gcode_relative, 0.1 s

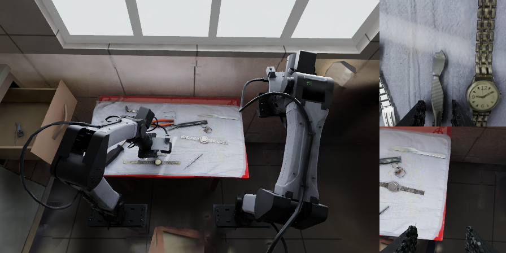R 272 -270 314, 44 2 -90, 3 -100 0, 43. L 248 112 16, 0 -26 -97, -100 1 0, 25. Camera -117 -25 856, 51 -1 -86, 0 -100 1

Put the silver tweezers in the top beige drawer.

T1 G91 G1 X0.0 Y0.0 Z0.0 A0.0 B0.0 C0.0 S43.6
T2 G91 G1 X0.3 Y0.1 Z0.1 A0.0 B0.0 C0.0 S25.5
